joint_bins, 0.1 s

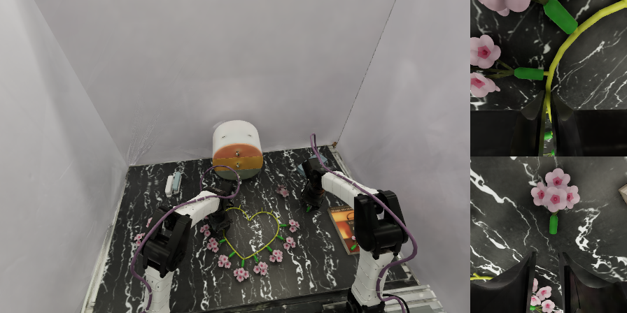R joints 6 112 81 -44 10 43, 395 -271 55, 27 -16 -95, -61 -79 -4, 28. L joints -30 121 86 -51 -7 -54, 331 100 15, 13 5 -99, 40 -92 0, 5. Camera -93 58 892, 69 -4 -72, -8 -100 -3

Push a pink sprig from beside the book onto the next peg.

128 128 127 129 128 128 83 128 128 128 128 128 128 0
